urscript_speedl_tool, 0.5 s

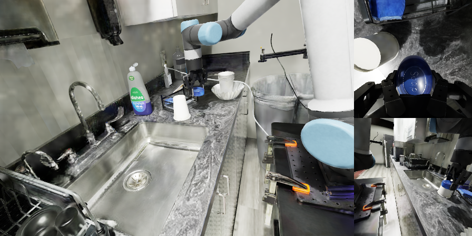R 54 299 826, 1 100 -1, 83 0 56, 53. Camera 421, -7 46 88, 99 15 0

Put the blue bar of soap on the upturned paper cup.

speedl(in_tool([0.048, -0.107, 0.043, 0.00, -0.01, -0.10]), a=5)
rq_move(150)
